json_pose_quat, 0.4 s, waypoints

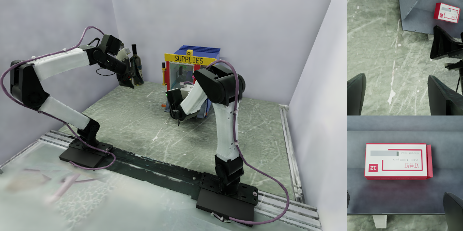R 345 -41 80, 95 1 -32, 1 -100 1, 86. L 266 193 239, 72 -29 -63, 10 -85 52, 56. Camera -447 -266 627, 77 29 -58, 35 -94 0
{"right": {"position": [0.345, -0.041, 0.080], "rotation": [0.002, 0.813, 0.010, 0.582], "gripper": 0.086}, "left": {"position": [0.266, 0.193, 0.239], "rotation": [0.228, 0.889, 0.152, 0.366], "gripper": 0.056}}

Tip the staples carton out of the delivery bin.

{"right": {"position": [0.362, -0.040, 0.087], "rotation": [-0.005, 0.821, 0.004, 0.571]}}
